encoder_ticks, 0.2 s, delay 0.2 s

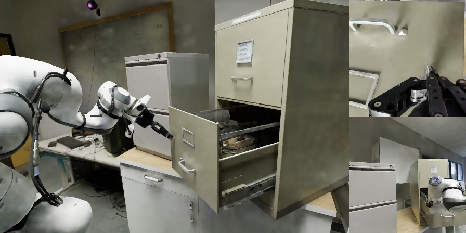R joints 25 -34 -16 -142 -62 119 73, 481 -93 300, 46 -59 -67, 65 74 -20, 0. Camera -168 -551 589, 81 54 -24, 54 -84 -5
2327,1658,1863,431,1346,3406,2876,0

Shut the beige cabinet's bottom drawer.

2280,1776,1823,510,1284,3518,2877,0
